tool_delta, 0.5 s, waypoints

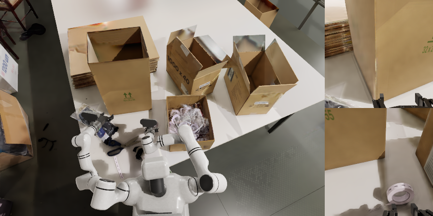R -70 1220 591, 2 76 65, 100 2 -6, 30. L -372 1144 649, 17 59 79, 98 0 -21, 62. Camera 1297, 0 85 52, 100 0 0

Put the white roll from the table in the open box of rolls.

R483489500502513497508
